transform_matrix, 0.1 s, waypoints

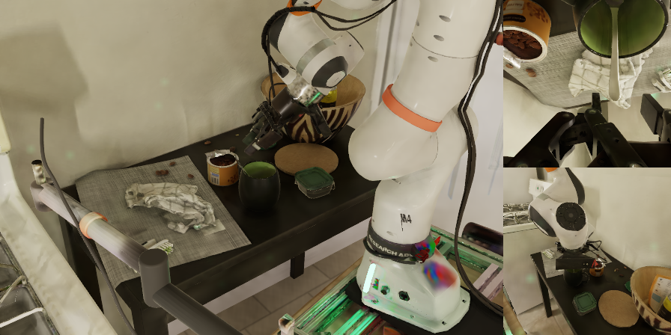R 431 -21 179, 44 52 -74, -77 64 -1, 45. Camera -427 846 871, 60 -61 -53, -72 -70 0
matrix: -0.469 -0.767 0.438 0.431 -0.568 0.641 0.516 -0.021 -0.676 -0.007 -0.737 0.179; gripper: 0.045

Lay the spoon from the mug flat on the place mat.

matrix: -0.475 -0.770 0.427 0.450 -0.571 0.639 0.516 0.000 -0.670 0.001 -0.742 0.134
